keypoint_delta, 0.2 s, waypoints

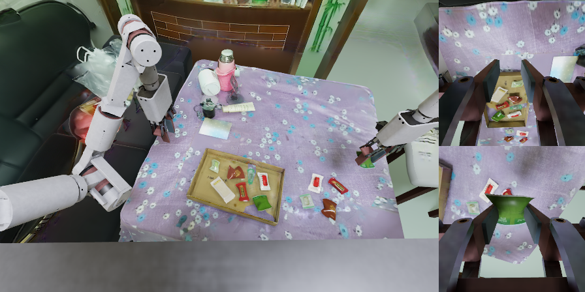R 441 531 302, -1 100 0, 98 1 18, 36. L -148 518 379, 1 100 1, 29 -1 96, 30. Base. Head 0 57. Camera 716, 1 84 54, 100 -1 0

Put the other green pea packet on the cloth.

R503535493501499503493500499 L500500500501500504499500496 B500500500 E500500
